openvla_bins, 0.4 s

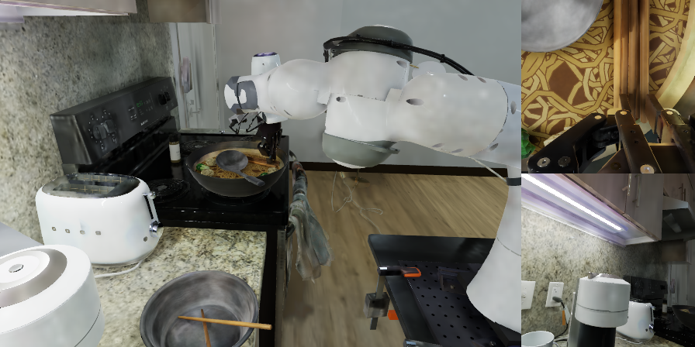R 36 -52 1089, 6 81 58, 47 -54 70, 22. Camera 491, 0 -91 -41

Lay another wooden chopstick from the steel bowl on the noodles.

122 102 82 123 99 104 63
